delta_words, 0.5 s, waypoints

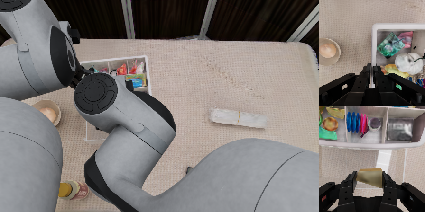R -96 637 186, 0 99 13, 99 -2 15, 42. L -236 609 300, 0 100 1, 99 -1 12, 5. Camera 841, 0 93 36, 100 0 0

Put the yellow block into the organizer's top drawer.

R left 2 down 49 away 6 cw 1 tipleft 1 close 40 L close 5
